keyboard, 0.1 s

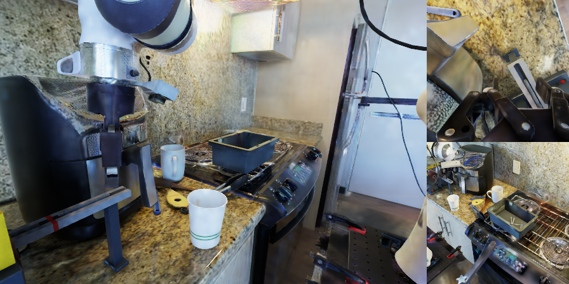R -181 164 353, -6 100 -6, 41 -3 -91, 56. Camera 319, 1 25 97, 100 -3 0

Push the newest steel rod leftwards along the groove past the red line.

> d5 f2 w8 i1 e11 l1 x1
